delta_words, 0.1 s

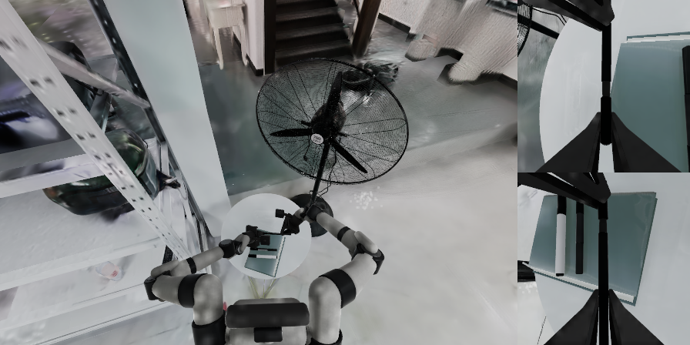R 87 1092 500, -59 76 -27, 7 38 92, 9. L -18 1095 499, 59 65 47, -4 61 -79, 10. Camera 1182, -2 77 64, 100 3 0

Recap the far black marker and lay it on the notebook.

R left 12 up 1 near 1 tipleft 1 close 9 L right 18 up 1 near 2 cw 1 tipright 1 close 10
